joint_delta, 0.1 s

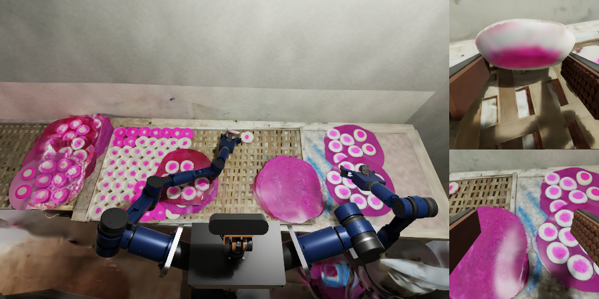R joints -100 80 149 -99 117 4, 318 -506 354, 76 3 -65, -2 -100 -7, 75. L joints 24 101 -33 10 37 -112, 713 -12 35, 88 -25 -41, -27 -96 -1, 64. Camera -188 32 1352, 51 0 -86, 1 -100 0

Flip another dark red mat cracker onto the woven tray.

L497482465453507537481
